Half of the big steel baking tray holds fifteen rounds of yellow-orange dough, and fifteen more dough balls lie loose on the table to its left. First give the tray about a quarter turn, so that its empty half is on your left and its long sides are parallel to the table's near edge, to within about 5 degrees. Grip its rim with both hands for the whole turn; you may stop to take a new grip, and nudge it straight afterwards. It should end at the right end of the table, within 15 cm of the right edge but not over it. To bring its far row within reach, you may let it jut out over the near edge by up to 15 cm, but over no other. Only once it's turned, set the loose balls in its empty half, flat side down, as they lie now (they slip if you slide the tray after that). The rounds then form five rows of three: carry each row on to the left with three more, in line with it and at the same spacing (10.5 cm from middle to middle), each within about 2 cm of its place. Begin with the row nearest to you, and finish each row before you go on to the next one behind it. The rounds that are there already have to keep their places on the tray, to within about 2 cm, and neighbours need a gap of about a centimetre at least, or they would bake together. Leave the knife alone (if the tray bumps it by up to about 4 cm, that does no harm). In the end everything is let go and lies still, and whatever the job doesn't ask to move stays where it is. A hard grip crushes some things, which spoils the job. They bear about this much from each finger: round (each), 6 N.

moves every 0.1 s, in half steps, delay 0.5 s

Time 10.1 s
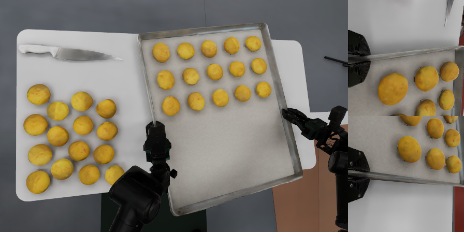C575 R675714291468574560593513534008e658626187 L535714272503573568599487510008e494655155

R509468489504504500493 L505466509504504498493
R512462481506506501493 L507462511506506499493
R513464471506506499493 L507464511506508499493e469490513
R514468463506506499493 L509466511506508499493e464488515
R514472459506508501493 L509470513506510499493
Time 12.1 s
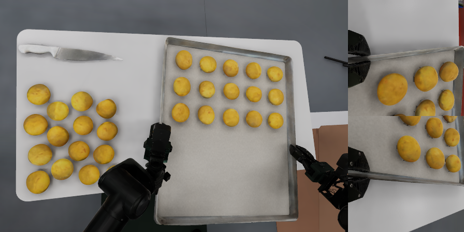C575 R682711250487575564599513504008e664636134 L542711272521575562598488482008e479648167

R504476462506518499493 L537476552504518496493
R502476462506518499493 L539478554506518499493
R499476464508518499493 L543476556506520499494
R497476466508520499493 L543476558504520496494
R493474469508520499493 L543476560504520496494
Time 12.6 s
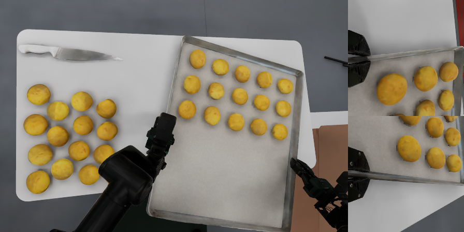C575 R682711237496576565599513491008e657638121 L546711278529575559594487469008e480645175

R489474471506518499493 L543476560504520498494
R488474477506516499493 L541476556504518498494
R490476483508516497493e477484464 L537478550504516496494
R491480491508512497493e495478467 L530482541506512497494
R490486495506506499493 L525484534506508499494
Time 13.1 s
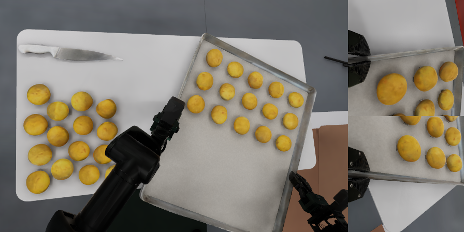C575 R681711222509576564595513472008e644640108 L555711288541575552586487451008e486637188

R496490504506504499493 L518488526504506498494
R499490512506502499493 L514488521
R500490516506500499493e531480491 L510490517
R504490516506500499493e541476490 L511490513e503486510
R505490513504498498524 L511488511504500496524e499488510
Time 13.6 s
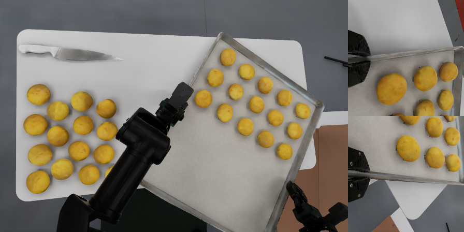C575 R678711213518576563591512460008e637637100 L562712296547575547579487441008e495630198

R501490512504498498524 L507488509504502498524
R499492508502498500520 L504492504500502500520
R498498504502500500508 L500500498498500500508
R500498504
hold
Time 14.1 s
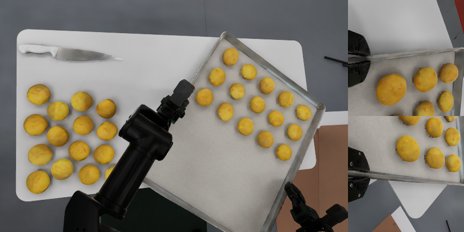C575 R678711214519574564590512459010e639635098 L563712299548574547579487440010e498627200

hold
hold
R509502515 L496486502
R519502530 L494472503
R544498570e556516562 L480452480502484500500
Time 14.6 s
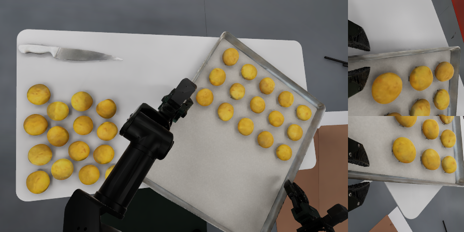C575 R678710215520573565590512459030e640635099 L564711299549573547578487439030e497626201

R563496598e572522591 L468442453502468500500
R577494620 L462464408500454496505
R579496626 L461484386502442496505
R578496632 L456504367498440496500
R576498632 L458506367499438494500
R574502632 L454502371500436496500
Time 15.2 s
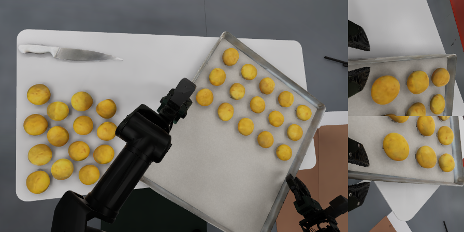C575 R685711226519574565590513459030e647638110 L558704295541574553586489450030e490631193

R576502634 L458504367498436496500
R571502625 L460504368499438494500
R567500619 L458506369498436496500
R548496587 L456508367496436496500
R533494559 L460506368496438496500
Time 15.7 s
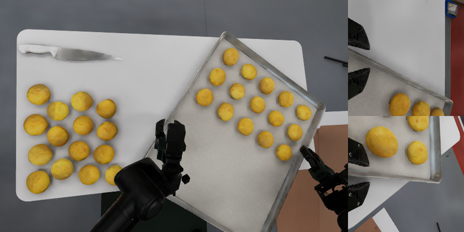C575 R704713257519574565590513459030e660638142 L544701267505573569599489505035e484650163

R517498528 L461510378498442496500
R507496509 L468514389498446496500
R504498500 L483526426496468498500
L497534464496488498500e527492470
R504498500 L497520490e517496486
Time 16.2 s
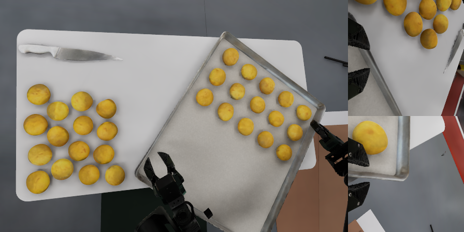C575 R717714280519573565591513459030e664631172 L531701239469572562582488555035e493656135

R502496500 L499508494
R502496500
hold
hold
hold
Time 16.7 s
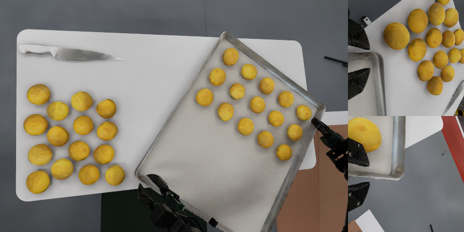C575 R718714282519573565590513459030e663628177 L525705221453573549562487578035e503654120

L498506498
L497512494
L498528496
L502540502
R501502494 L502536504500500502494
R499502490 L501526506500500502494
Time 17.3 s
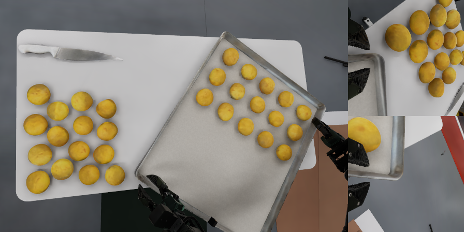C575 R718713282519573565590512459030e663628177 L525706221453574549561487578035e504654120

R499504492498500500492 L501514506500500500488
R498504496498500500492 L502506504500500500491
R500502500500500500472 L500502502500498500473e489504511
R500502500500498500476 L500500502500500500476e489504511
R498502500500498500485 L500498504502502500485
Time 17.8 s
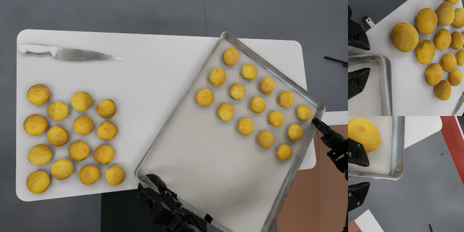C575 R718713282519573565590513459030e663628177 L525713221453573549561487578033e505654120

R500502498498500500493 L500500500500500500493
R500502498500500500493 L500500500500500500493
R500502500500500500493 L500500500500500500493
R500498500 L500496500
R500494498 L500492500
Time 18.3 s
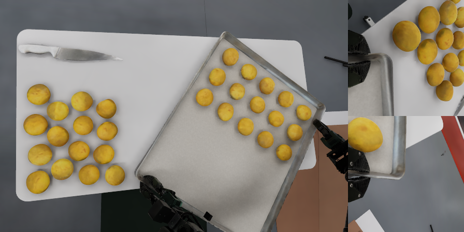C575 R718714281519573565590513459008e663629176 L525714222453573549561487578008e504655122

R500488500 L500486500
R502482502 L500480502
R504478498 L501478510
R506472497504504500493 L500476516504502498493
R511468487504508498493 L497474534504508498493
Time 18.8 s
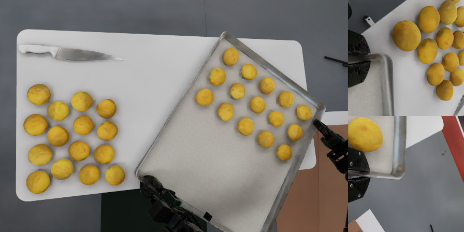C575 R718714281519574565590513459008e664629176 L525714221453574549561487578008e504655121

R512462481506508499493 L494472546504512498493
R513464471506512499493 L490472561506514499493
R511468465506514501493 L488476567506514499493
R508474461508514501493 L487478571506516501493
R506476460508514499493 L487480571506516501493
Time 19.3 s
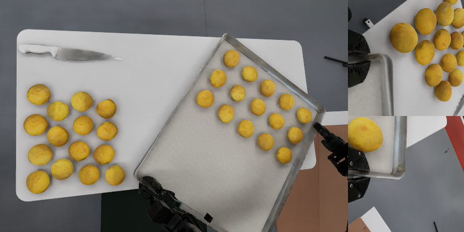C575 R718713277520576562589512456008e664630171 L524712221453574548562489578009e502655122

R502478460506514499493 L487482571504516498493
R500476462506514501493 L487484569504516498493
R496478461506514501493 L487484569506516499493
R494478459508516499493 L489486569506514499493
R490478461508516499493 L489486569504514498493
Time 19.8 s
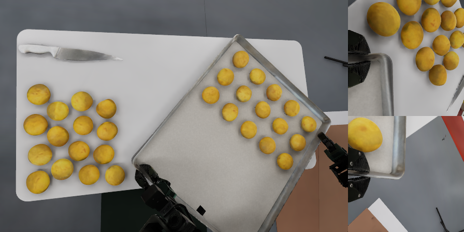C575 R720711265528576559583511446008e664636158 L521710233460574554572489569008e496656129

R490478461506514501493 L489486569504516498493
R485476462506514501493 L489484569504516500493
R483478462506514499493 L491484570504516500493
R479478462508514499493 L491484570504516498493e469488551
R477478464508514499493 L492484568504514498493e469486551
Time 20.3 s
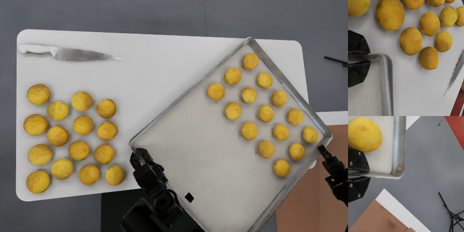C575 R719711251537575554575511434008e658642145 L518710248468574559580488558008e489656139

R477478464506514499493 L492484568506514501493
R477476466506514499493 L496484566506516499493
R475478468506514499493 L496484564504516498493
R471478467506514499493e470500453 L494482564504514498493
R469478469506512499493e477494448 L494482564504514498493
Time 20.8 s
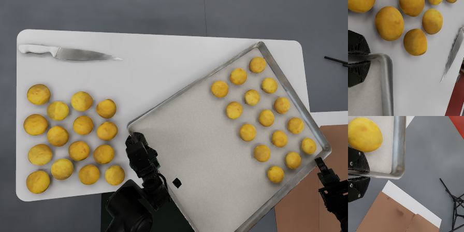C575 R715711237544575549565511425008e648647134 L514710262477575562588488547008e483654150

R467482467506510499493 L496482564504514498493
R463484468506512499493 L494482564504514498493
R463482468506514499493e476488454 L496482562504514498494
R462482472506512499493e487482451 L496482560504512500494
R461484470502510498494 L498482560504512500494
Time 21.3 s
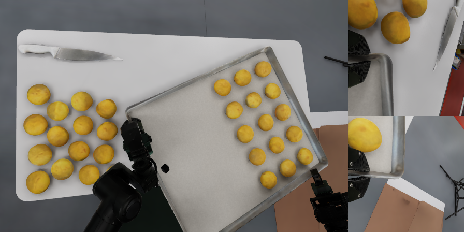C575 R708710224550575542554511417008e637649125 L512710275485574565593488534008e478650160

R458484472504512498494 L498482560504514498494
R456484474506512499494e480484460 L499482558504514498493
R456484476506512499494e492478457 L501480558504512500494
R456486476502508498494 L501480556504512500494
R454486476504510498494 L505480557504512498493
